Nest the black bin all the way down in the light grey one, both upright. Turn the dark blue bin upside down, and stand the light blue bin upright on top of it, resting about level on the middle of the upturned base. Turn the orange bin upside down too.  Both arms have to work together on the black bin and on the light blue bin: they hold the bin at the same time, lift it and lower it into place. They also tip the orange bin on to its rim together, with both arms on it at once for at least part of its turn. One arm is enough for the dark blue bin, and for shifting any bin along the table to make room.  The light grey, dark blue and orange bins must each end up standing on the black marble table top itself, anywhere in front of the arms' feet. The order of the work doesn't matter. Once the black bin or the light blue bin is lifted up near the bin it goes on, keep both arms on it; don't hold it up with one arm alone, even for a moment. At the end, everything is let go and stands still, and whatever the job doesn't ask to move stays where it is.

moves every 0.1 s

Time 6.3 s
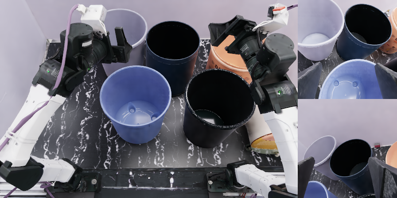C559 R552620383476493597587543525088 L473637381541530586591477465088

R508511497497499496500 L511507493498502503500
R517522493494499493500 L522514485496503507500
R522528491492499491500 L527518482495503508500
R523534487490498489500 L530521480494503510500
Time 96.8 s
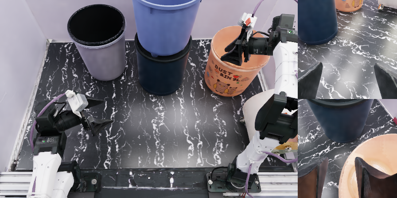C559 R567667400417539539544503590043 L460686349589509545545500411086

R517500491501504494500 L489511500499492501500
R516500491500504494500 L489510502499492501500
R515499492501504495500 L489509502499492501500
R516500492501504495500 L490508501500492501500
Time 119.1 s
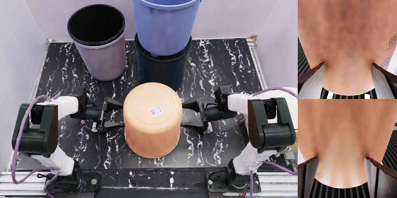C559 R528706352404528495504497400074 L474705351596529496505499600074

R516486498502509497500 L480497499500490500500
R516470497505509493500 L479492499502490500500
R511461498507507491500 L485489500504493500500
R512459495504507490500 L488487499503496500500
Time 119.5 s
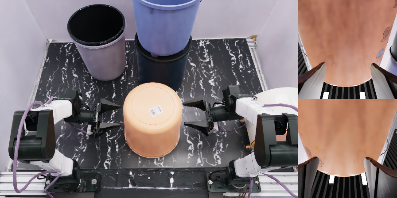C559 R531697351405532504497504400074 L469704351596529504496499600074

R515462494500509490500 L490486499502497500500
R518462492499510489500 L490484499501497500500
R515469492499509491500 L492483501503497501500
R508476497497505496513 L496469506504498501513
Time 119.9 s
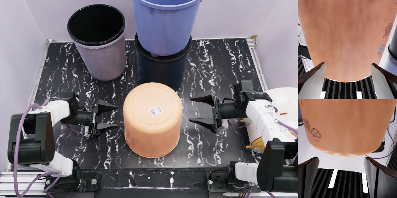C559 R535686349408538513490508401075 L467702350596529505494502600075

R503483502494502501513 L499458510505499500513
R500485508493500504510 L500449513505499500510
R500486508496500504500 L501457510
R498484507498499506500 L501462504
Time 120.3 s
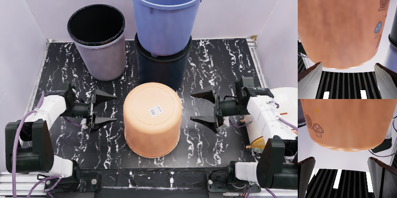C559 R535683351408538511489502401087 L467691353595529508493496600086

R496483504498498507500 L502467499498500500500
R495482504498497508500 L502467498
R496482504499497507500 L502468499
R495483502500497507500 L501472499
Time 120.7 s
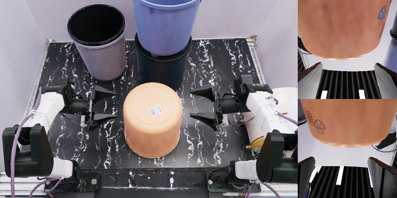C559 R535681352407535509490498400087 L467684353595530506494499600086

R496484501501497506500 L501476498500500499500
R496486501501498506500 L501478499
R497487502500498505500 L501479499
R497487502501498505500 L501478500503501500500
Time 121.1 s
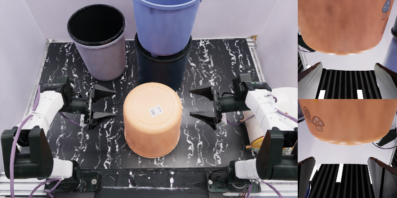C559 R534680353406532507492497400087 L468681352595530505494501600086

R497487502501498505500 L501477500503501500500
R497487501501498505500 L501479500504501500500
R498488500501499504500 L500484499503500500500
R498489500502499504500 L500488499503500500500
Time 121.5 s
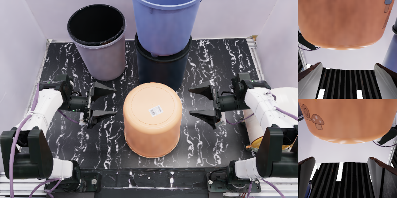C559 R533679353405531505493496400087 L468679352595530505494502600086

R499490500502499503500 L500488500504500500500
R499490500502499503500 L500488500505500500500
R499490500502499503500 L500488500505500500500
R499492500502499503500 L500489500504500500500
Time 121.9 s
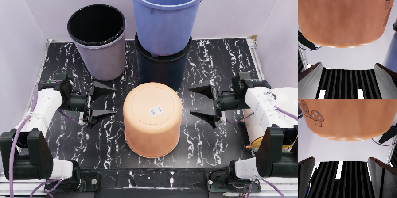C559 R533678353404529505494497400087 L468677352595530505494500600086

R499495500 L500493500
R499498500 L500497501
hold
hold
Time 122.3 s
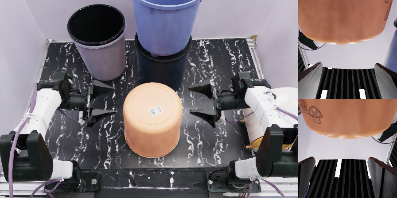C559 R533677353404527505494498400087 L468675352595530506494499600086

hold
hold
hold
hold
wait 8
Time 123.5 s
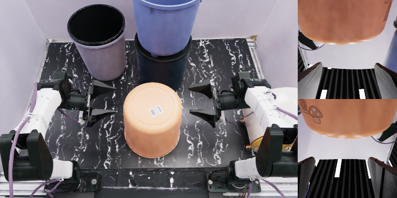C559 R533677353404527505494498400087 L468675352595530506494499600086

done
